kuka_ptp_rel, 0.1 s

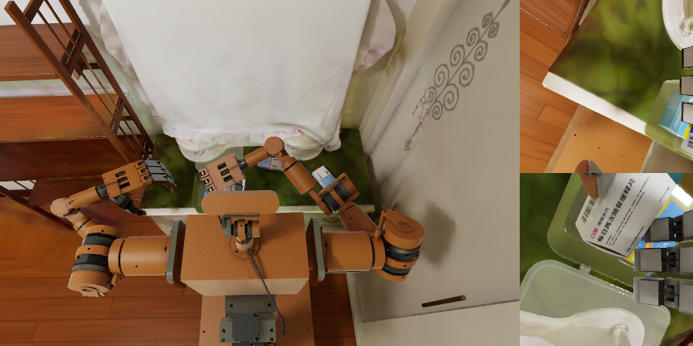R joints 151 -104 -126 -52 -89 -77 91, 391 99 94, 37 -29 -88, -53 -85 7, 49, tips -130 -48 136, -162 -117 131, -126 -135 127, -100 -158 117. L joints -82 -71 -148 103 -113 -113 -115, 300 427 151, -21 9 -97, 94 -25 -23, 115, tips -132 40 142, -207 171 112, -182 200 111, -151 224 101. Camera -197 -43 1270, 48 1 -87, -2 -100 -2

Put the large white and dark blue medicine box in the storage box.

R: PTP_REL {A1 -0.10, A2 0.02, A3 -0.03, A4 -0.14, A5 -0.04, A6 0.01, A7 0.05}
R: GRIP(47.5)
L: GRIP(113.7)
